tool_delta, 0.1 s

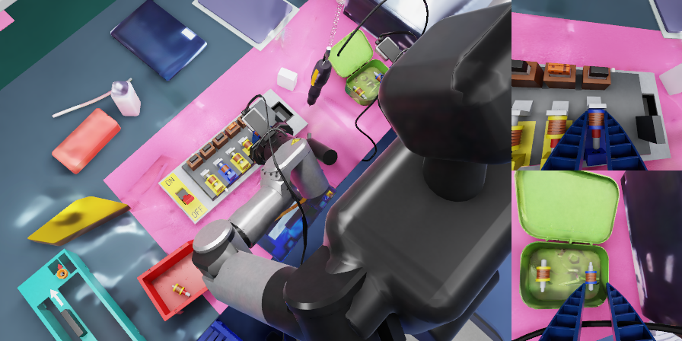R 365 1075 657, -12 83 55, 73 -30 62, 27. L 11 1088 482, -32 73 61, 71 -24 66, 20. Camera 1150, 0 94 33, 100 0 0

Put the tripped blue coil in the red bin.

R500500500500500500501 L505501500501494499480
